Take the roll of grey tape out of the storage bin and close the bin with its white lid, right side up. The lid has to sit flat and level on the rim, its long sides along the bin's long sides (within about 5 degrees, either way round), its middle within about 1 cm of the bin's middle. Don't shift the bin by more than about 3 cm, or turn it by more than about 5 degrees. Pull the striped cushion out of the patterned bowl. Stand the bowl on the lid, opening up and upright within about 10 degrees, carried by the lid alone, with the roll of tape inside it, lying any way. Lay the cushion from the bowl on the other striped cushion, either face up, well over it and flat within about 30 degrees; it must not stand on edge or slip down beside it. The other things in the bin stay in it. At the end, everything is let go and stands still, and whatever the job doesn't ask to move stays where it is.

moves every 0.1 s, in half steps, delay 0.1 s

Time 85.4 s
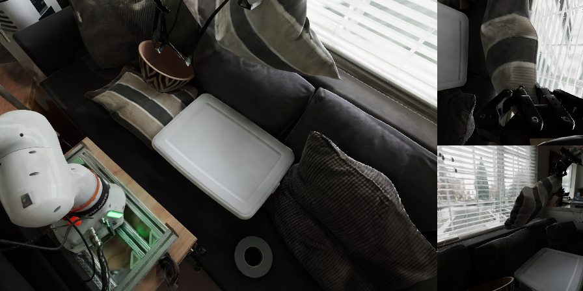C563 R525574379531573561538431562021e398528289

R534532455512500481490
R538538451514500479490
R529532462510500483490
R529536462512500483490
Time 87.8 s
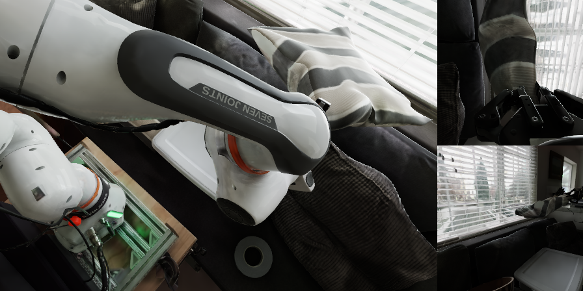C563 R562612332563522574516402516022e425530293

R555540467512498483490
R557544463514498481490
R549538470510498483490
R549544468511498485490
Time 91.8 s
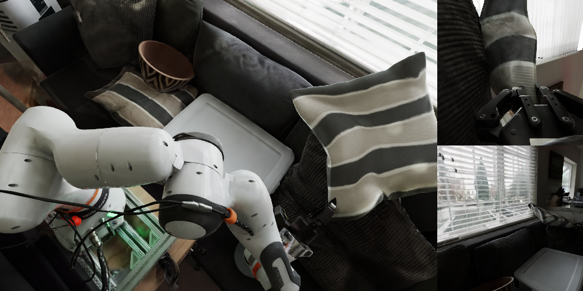C563 R592681297568456559477411461022e488610287

R488522523500492502490
R490520521500492502490
R492516519500492502490
R494512518498494502490
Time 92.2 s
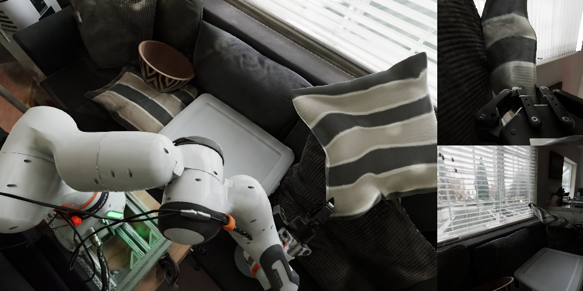C563 R592682298567455559477411460022e488611285

R497510516
R497508514
R497508512
R499506510
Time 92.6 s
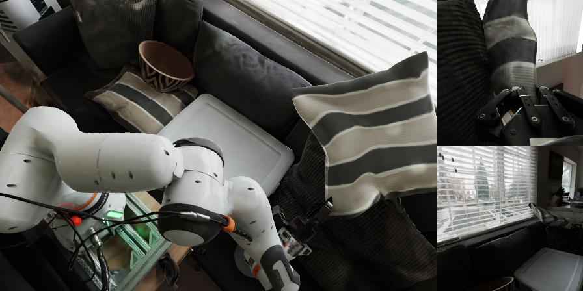C563 R591683299566456561478411459022e487612285

R499506508
R499504506
R500504504
R500504502
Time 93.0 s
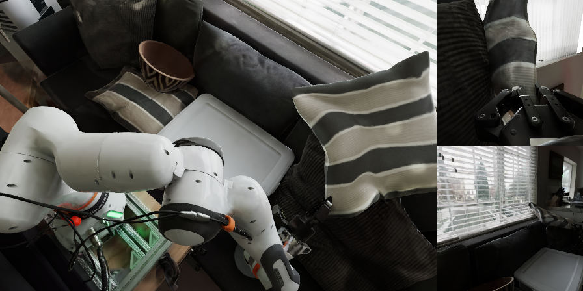C563 R591683300566456561478411459022e487612285

hold
hold
hold
hold
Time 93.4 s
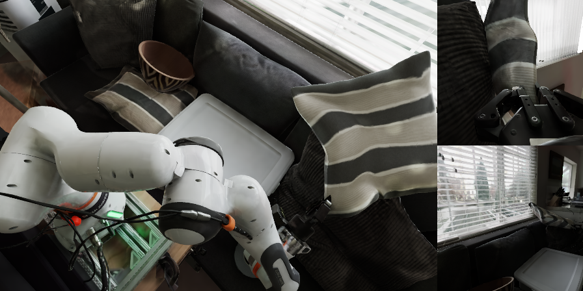C563 R591684301565456562478411459022e488613285

hold
hold
hold
R502500496500502502540
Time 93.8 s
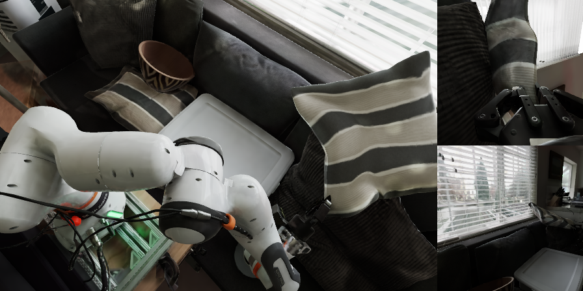C563 R591684301565456562479411460021e488612286

R502500496502502502540
R502500496502502502540
R501494492502502500532
R499490484502504498524
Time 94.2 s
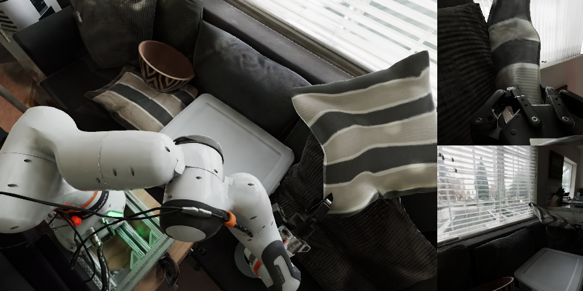C563 R591685302565458563480410461043e488612286

R500490480502504498515
R500490480504504498506
R500488482
R499488486
